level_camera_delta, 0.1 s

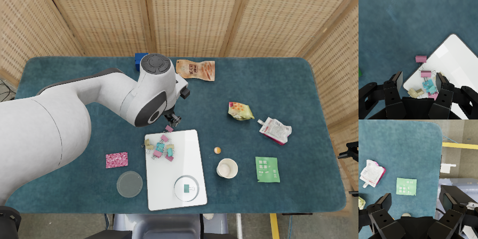R 463 567 66, 0 100 0, 5 0 -100, 85. L -32 738 290, 4 100 -2, 74 -4 -68, 56. Camera 869, 2 93 36, 100 -2 0

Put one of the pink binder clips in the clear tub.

R500500500 L510551503497499499501
